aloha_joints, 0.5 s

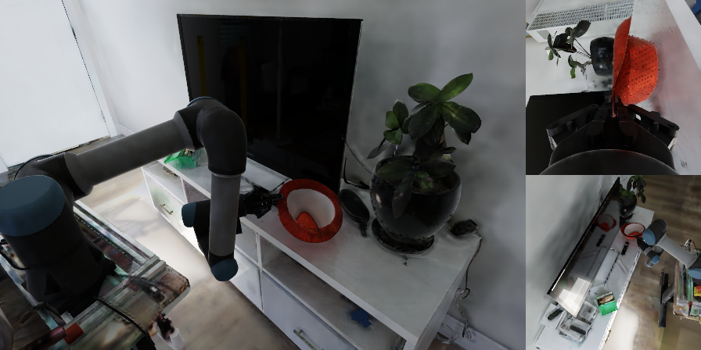R joints -214 -9 110 -284 -108 94, 508 -278 315, 61 -79 5, 10 1 -100, 4. Camera -174 -625 882, 74 43 -53, 47 -88 -5
[-3.744, -0.155, 1.914, -4.951, -1.879, 1.643, 0.05]

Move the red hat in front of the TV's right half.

[-3.744, -0.126, 1.891, -4.961, -1.879, 1.643, 0.52]
